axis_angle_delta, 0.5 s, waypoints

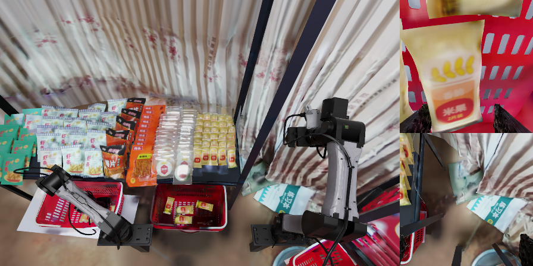R 273 -349 752, 46 1 -89, 1 -100 -1, 94. L 182 503 161, 21 -19 -96, 98 7 20, 52. Camera -154 32 1415, 56 -2 -83, 0 -100 2

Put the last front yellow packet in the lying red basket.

right position: 0.0 0.0 0.0; rotation: 0.81 -0.58 0.10 0.1; gripper: 9.4
left position: -3.1 -1.0 14.2; rotation: -0.52 0.85 -0.06 10.6; gripper: 5.2
